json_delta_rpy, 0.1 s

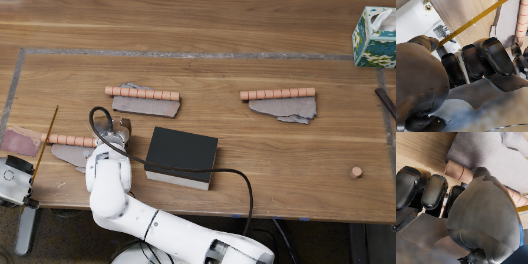R 485 215 35, 3 21 -98, -99 15 0, 19, tips -18 -152 238, -19 -179 240, -3 -143 149, 20 -139 146, 38 -145 136. L 299 365 69, -8 0 -100, 14 -99 -1, 0, tips -15 155 232, -17 162 232, -4 148 149, 15 150 144, 34 154 132. Camera -6 -53 1114, 44 2 -90, 5 -100 0

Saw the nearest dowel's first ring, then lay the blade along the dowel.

{"right": {"grip": 0.10}, "left": {"position": {"x": -3.8, "y": 0.3, "z": 8.5}}}
